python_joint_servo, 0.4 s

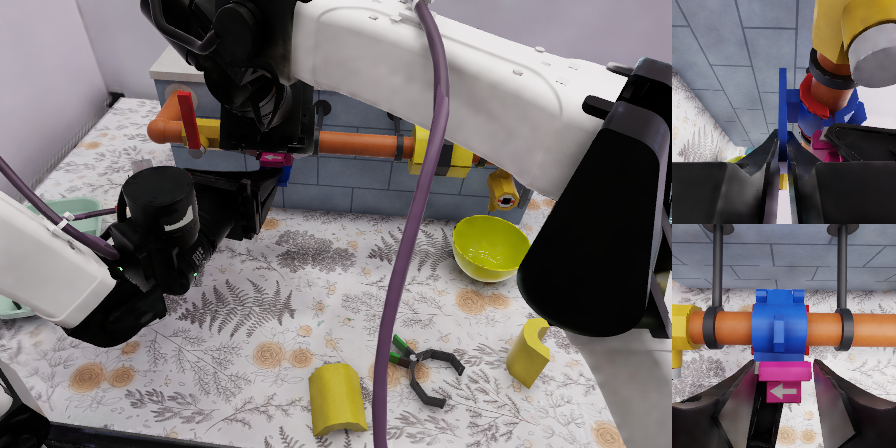R joints 61 129 134 -61 40 45, 336 115 210, 77 5 -64, 7 -100 0, 48. L joints -36 84 15 65 -27 -92, 334 124 163, 99 -14 -7, 7 -1 100, 6. Camera -113 2 519, 72 5 -69, 11 -99 4
right.servo_j([1.065, 2.260, 2.338, -1.063, 0.699, 0.783])
right.gripper.move(0.048)
left.servo_j([-0.622, 1.463, 0.262, 1.127, -0.471, -1.601])
left.gripper.move(0.006)

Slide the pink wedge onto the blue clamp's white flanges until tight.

right.servo_j([1.062, 2.269, 2.358, -1.084, 0.696, 0.777])
right.gripper.move(0.000)
left.servo_j([-0.622, 1.462, 0.259, 1.170, -0.471, -1.596])
left.gripper.move(0.000)
